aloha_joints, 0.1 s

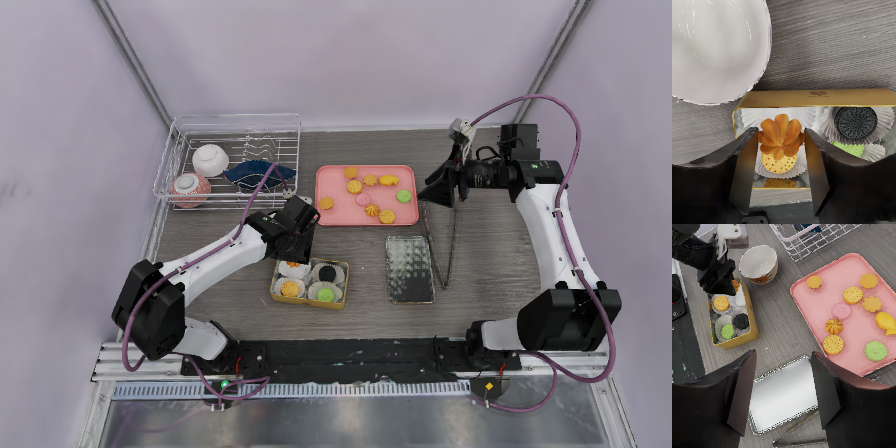R joints -2 79 78 -50 -62 -33, 306 -176 283, 33 88 -36, 88 -42 -22, 50. L joints -40 82 56 -42 -13 -26, 240 136 87, 43 -6 -90, -18 -98 -2, 43. Camera -169 15 944, 50 1 -86, -1 -100 -2
[-0.699, 1.428, 0.978, -0.726, -0.227, -0.461, 0.48, -0.035, 1.375, 1.370, -0.866, -1.081, -0.573, 0.56]

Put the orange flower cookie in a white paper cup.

[-0.712, 1.352, 0.931, -0.718, -0.252, -0.486, 0.35, -0.035, 1.375, 1.370, -0.866, -1.081, -0.573, 0.55]
